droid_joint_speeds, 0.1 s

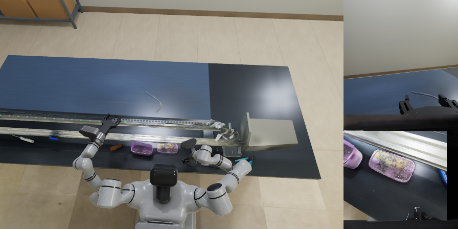R joints 35 90 -116 -123 -122 -97 224, 249 -117 38, 13 23 -97, 42 -89 -16, 9. L joints -3 -111 38 120 109 78 -154, 427 337 269, 93 -23 -27, -24 -97 2, 66. Camera -95 -34 1325, 47 2 -88, 5 -100 0

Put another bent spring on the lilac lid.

[0.65, 0.32, -0.16, 0.72, 0.07, -0.32, 0.22, 0.87, 0.00, 0.00, 0.00, 0.00, 0.00, 0.00, 0.00, 0.00]
